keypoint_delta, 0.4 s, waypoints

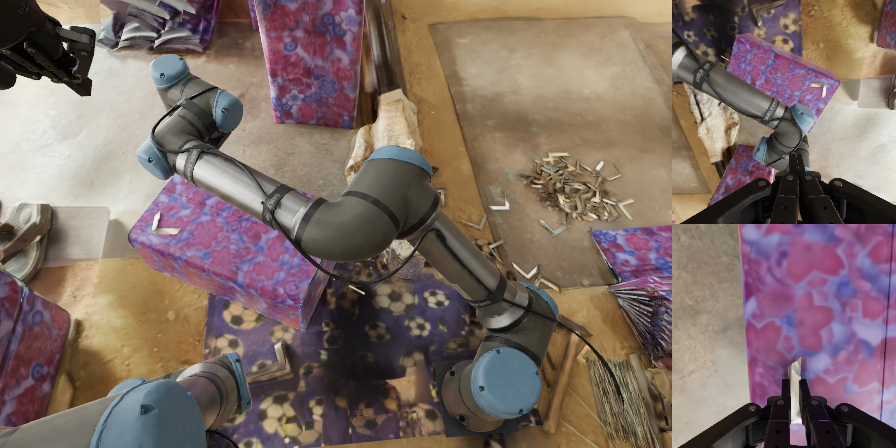R -351 850 650, -3 100 -4, -39 -4 -92, 11. L -310 334 382, 2 95 31, -100 3 -2, 0. Camera 1069, -1 87 49, 100 1 0

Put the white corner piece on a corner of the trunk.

R500506500513502532486499469 L500500500495500500504500500
